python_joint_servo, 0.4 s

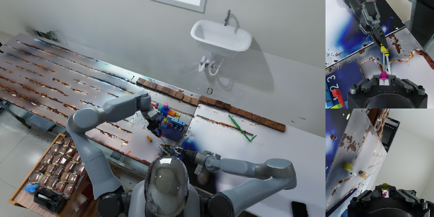R joints -151 -27 74 118 -48 -9 35, 375 1 91, 35 93 -9, -31 21 93, 14. L joints 118 61 -77 -88 -49 -16 66, 434 52 99, -25 -33 -91, -64 76 -10, 20. Camera -125 12 1229, 56 2 -83, 7 -100 2
right.servo_j([-2.630, -0.474, 1.300, 2.057, -0.845, -0.164, 0.607])
right.gripper.move(0.014)
left.servo_j([2.064, 1.068, -1.352, -1.536, -0.858, -0.279, 1.151])
left.gripper.move(0.020)

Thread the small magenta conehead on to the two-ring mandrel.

right.gripper.move(0.000)
left.servo_j([2.081, 1.065, -1.346, -1.463, -0.856, -0.329, 1.191])
left.gripper.move(0.007)
